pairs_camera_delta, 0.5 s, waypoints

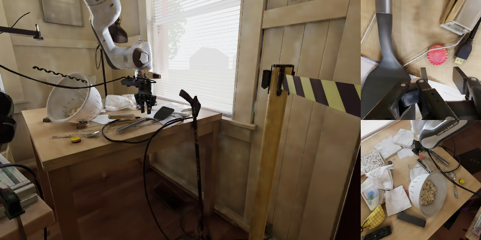R -184 -45 1018, 0 96 28, -83 -15 54, 42. Camera 283, 0 -96 -28

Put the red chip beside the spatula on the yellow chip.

position x=+3 y=+23 z=+9 rotation rx=+0.3 ry=+3.9 rz=+1.0 grip=-1
